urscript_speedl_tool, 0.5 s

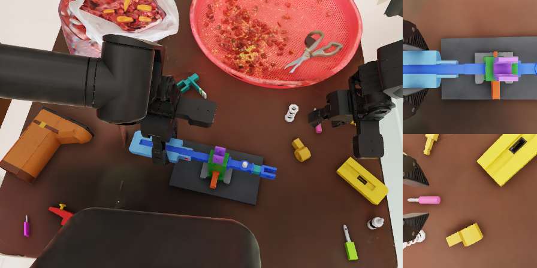R 319 762 421, 1 97 26, -100 1 -1, 43. L -82 737 332, 1 100 0, -24 0 -97, 56. Camera 819, 0 89 45, 100 0 0

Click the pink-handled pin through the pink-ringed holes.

speedl(in_tool([-0.003, -0.001, 0.013, 0.00, 0.02, 0.01]), a=5) # right
rq_move(151) # right
speedl(in_tool([0.000, 0.000, 0.000, 0.00, 0.00, 0.00]), a=5) # left
rq_move(150) # left
